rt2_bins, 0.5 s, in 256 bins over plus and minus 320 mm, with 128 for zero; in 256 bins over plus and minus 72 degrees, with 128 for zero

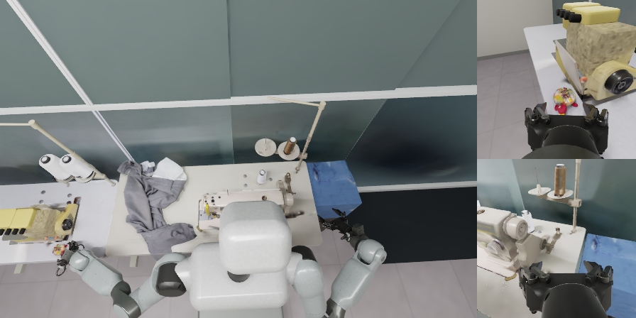R 287 -462 181, 75 29 -60, 36 -93 -1, 89. L 198 929 30, 28 77 -58, 94 -34 0, 82. Camera -95 4 1445, 50 -2 -87, -5 -100 0

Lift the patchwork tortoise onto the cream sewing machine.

0 128 128 128 128 128 128 0 130 135 122 128 129 117 20
